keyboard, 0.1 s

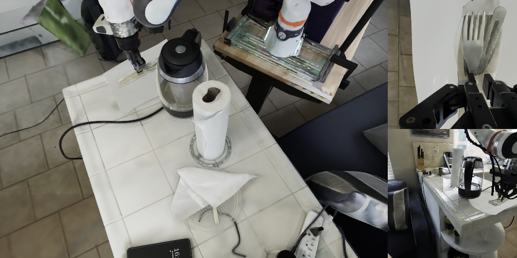R -192 697 587, 8 99 -11, 56 -14 -81, 15. Camera 725, 0 89 45, 100 -1 0

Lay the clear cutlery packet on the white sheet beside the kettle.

> f1 z25
